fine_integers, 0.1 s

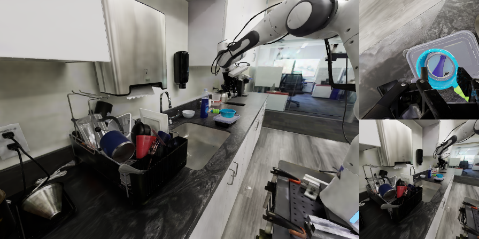R 538 -489 269, -19 -33 -93, 45 81 -38, 45. Camera 247 570 441, 54 -77 -34, -82 -58 0
53756,-48928,26922,-7462,-28937,5619,4465

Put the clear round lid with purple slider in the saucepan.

53991,-48999,26939,-7510,-28930,5646,4518
